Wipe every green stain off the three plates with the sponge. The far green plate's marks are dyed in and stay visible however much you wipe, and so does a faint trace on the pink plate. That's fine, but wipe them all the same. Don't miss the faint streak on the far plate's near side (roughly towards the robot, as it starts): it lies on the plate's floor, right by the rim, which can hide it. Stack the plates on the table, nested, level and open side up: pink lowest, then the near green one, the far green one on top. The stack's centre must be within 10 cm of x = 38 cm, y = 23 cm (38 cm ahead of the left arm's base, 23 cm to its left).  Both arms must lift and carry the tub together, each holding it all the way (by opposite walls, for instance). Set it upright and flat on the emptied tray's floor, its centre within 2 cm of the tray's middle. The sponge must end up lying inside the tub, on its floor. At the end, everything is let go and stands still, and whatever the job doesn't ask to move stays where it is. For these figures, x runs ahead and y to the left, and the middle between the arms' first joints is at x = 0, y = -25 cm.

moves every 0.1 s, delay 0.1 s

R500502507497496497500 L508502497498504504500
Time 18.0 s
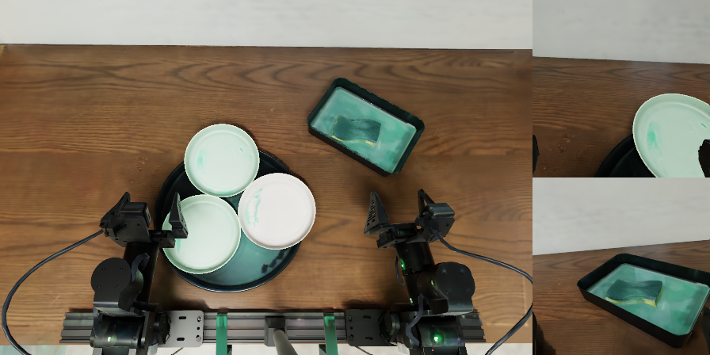C570 R562651297490509599599512509096 L443655296501515599600496499095

R500504514494492494500 L516503494495508508500
R498509525487484488500 L530502488493514516487
R494505531485476484500 L538493485494518522487
R490494537487469481500 L540490483494520526485
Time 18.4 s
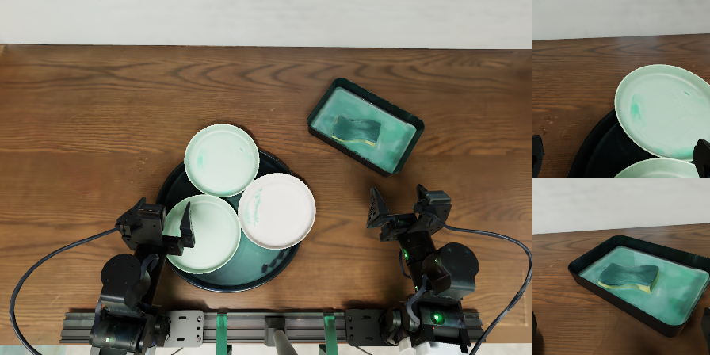C570 R564658302486523596599509512096 L451661293513527595599503486086

R488488540490465479500 L536493483493518528491
R489486542492464478500 L535497484492518529487
R492487543493464478500 L534497485493517528491
R496488545494465477495 L534496487493517528487
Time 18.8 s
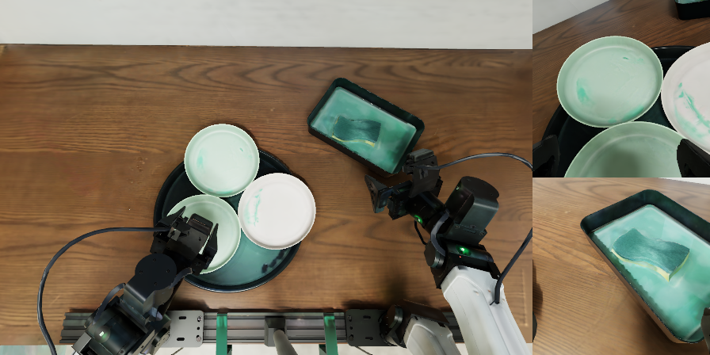C570 R562663314464552578592503540096 L467663285530546583586525455068

R499486547496465477495 L536496487493517527491
R501488549496466477500 L538496487493518525487
R501491550496466478500 L541497487492519524491
R501494552495466478500 L543497486491521523486
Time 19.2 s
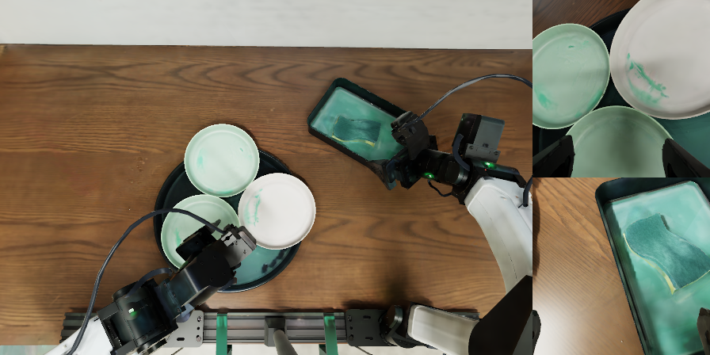C570 R562664325453573550574501568091 L480666279530567567561540432051

R504497552495466477500 L546498485491522522490
R505501553494467477500 L548499483489524522487
R506504552494467477500 L550500481488525521491
R503522545496473481500 L544515487490522517491
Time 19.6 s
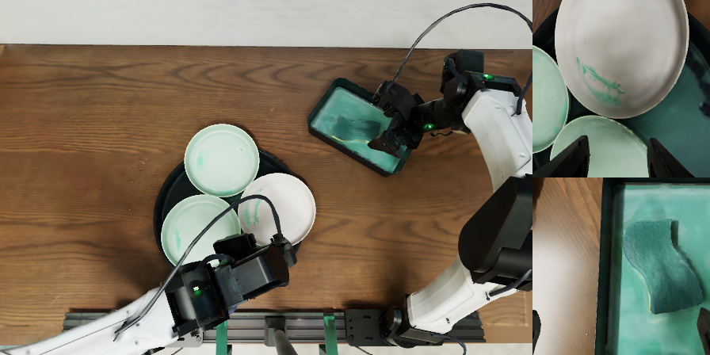C570 R562665339456588519547505588091 L494668274520584550531543415033

R499539537499478485500 L537530491491519513495
R498541521500486490500 L522533497494513508500
R497533512501492494500 L515527500497509503500
R498515508503496497500 L509513501499505499500
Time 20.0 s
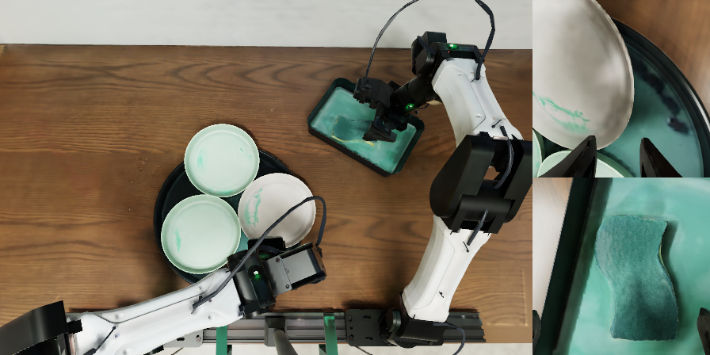C570 R561677348465594506529504596091 L503678272514591539511538408027

R498509503501497499500 L500510499499503501500
R498507500 L498506498499503502500
R498505501 L499505498
R498505501 L500504498
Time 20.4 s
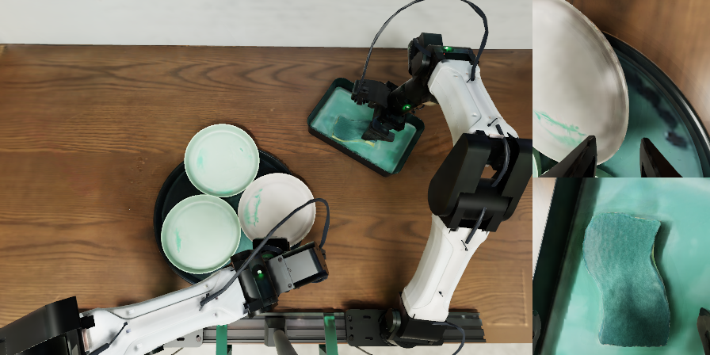C570 R561678350467594507528502596091 L505679272516591538508537408027

R498505501 L500504499
R498505501 L499503499
R498505501 L499503499
R499503501
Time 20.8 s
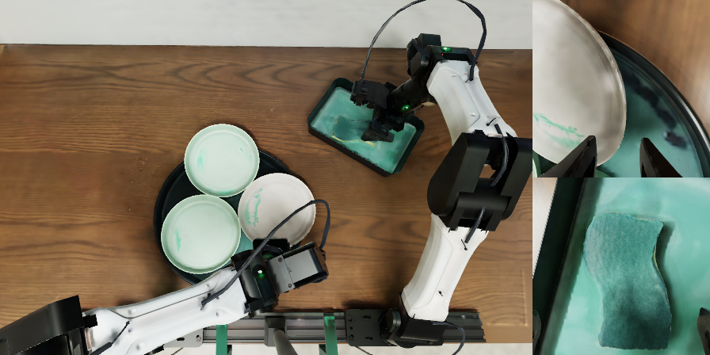C570 R561679349467594507526502596091 L505680271515591537507537407027

hold
hold
hold
R498510504
R497520507
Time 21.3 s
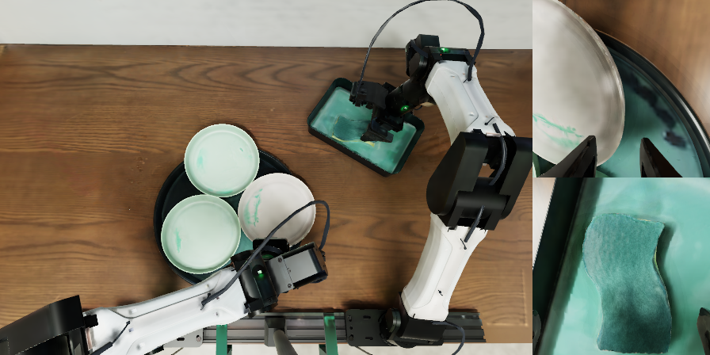C570 R561680350467594507526502597091 L505681271515591537506537407027

R494531505
R493536501497501500500
R494530498497502500500
R496522497497502500500
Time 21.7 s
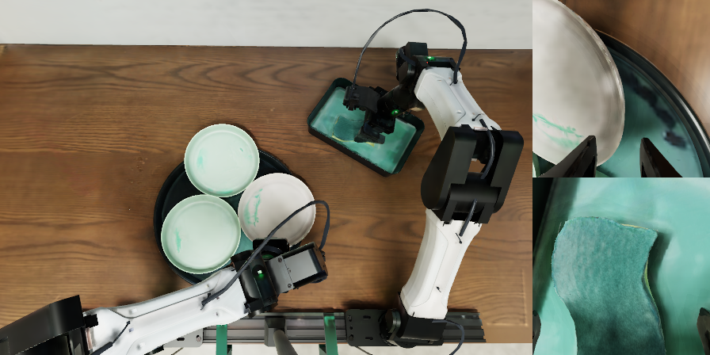C570 R559689353467594508524500597091 L505681271515592537506537407027

R498514497498502500500
R498512498498502500500
R499509497498503500500
R499506496497503500500
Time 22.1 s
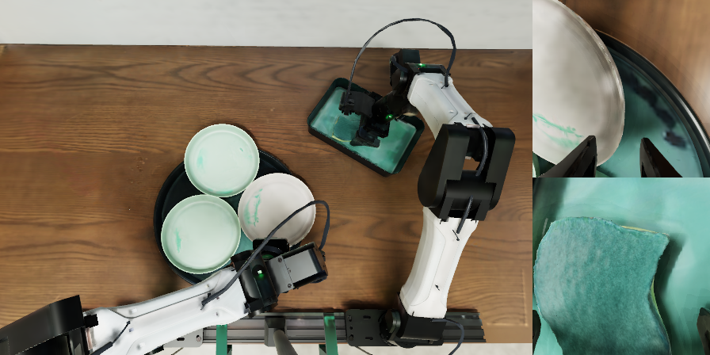C570 R558694353467594508524500597091 L505681271515592537506537407027

R500503496497502500460
R500502497498502500460
R500502497498502500460
R500502497498502500460
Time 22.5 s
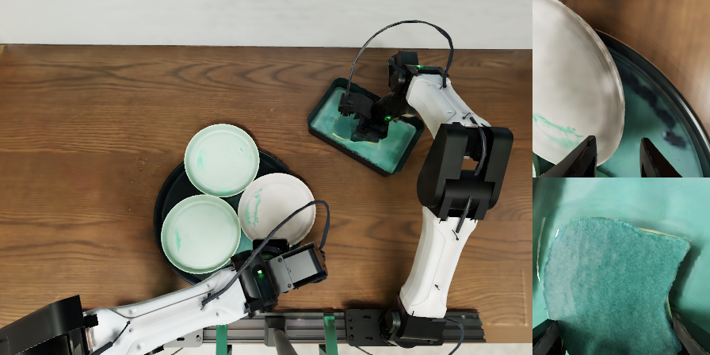C570 R558694353467594508524501597057 L505681271515592537506537407027

R500502497498502500460
R500501497499501500460
R500487499
R500473499500501500490
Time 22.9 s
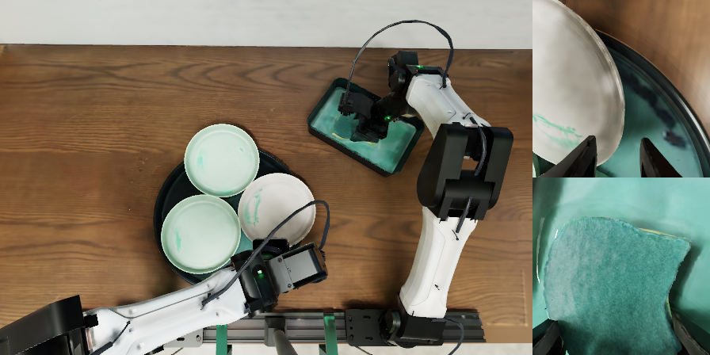C570 R558695353467594507526502597057 L505681271515592537506537407027

R498447502503501499490
R496423507508501499490
R478420498513505497490
R462424485516509495490
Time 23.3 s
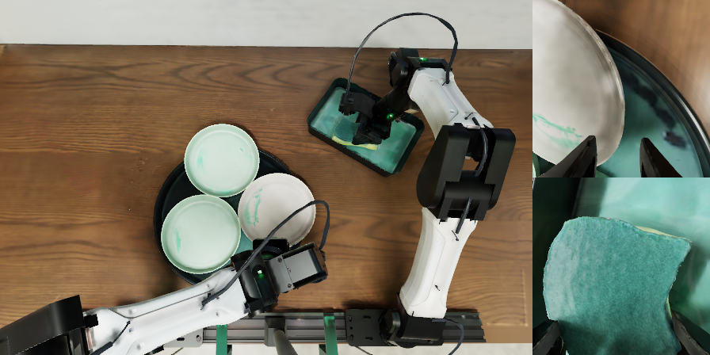C570 R557687348468595500527509596057 L505681271515592537506537407027

R447446462511513494490
R443470451505516494490
R446486447502519493490
R450489448502521493490
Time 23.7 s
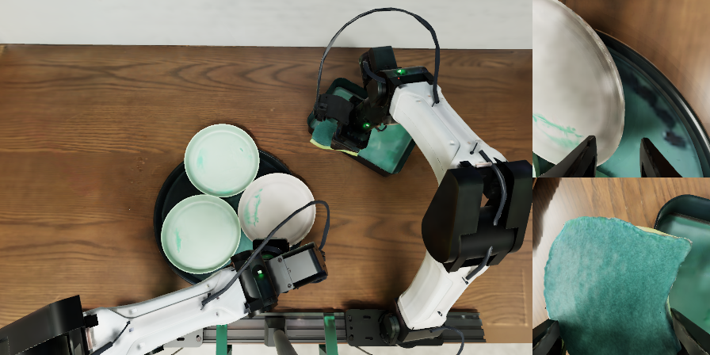C570 R538675335475596511534498594057 L505681271515592537506537407027

R451486450504522493490
R451483452505523493490
R450483454506524494490
R450485454506525494490
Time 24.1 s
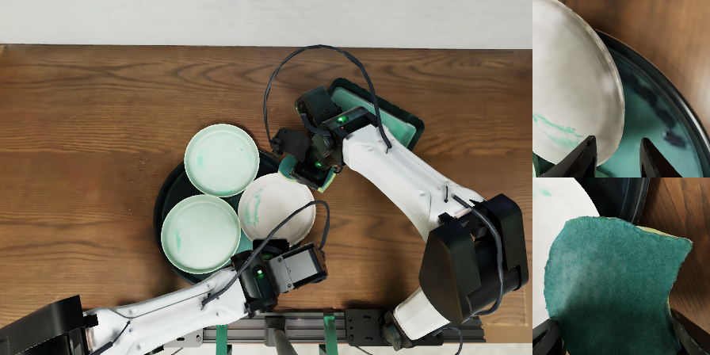C570 R518675314487598511545496589057 L505681271515592537506537407027

R463501464506523496490
R476515475506521497490
R492520491506516499490
R502520502505512499490
